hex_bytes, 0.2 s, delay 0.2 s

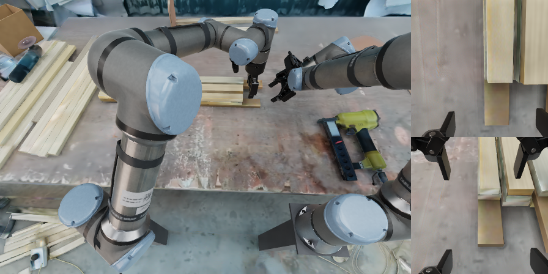R 274 673 640, -64 77 4, 6 0 100, 87. L 177 647 637, 0 100 0, 6 0 100, 88. Camera 757, -3 85 52, 100 3 0

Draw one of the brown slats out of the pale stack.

7F481589B80080080037881281E86880080080079B
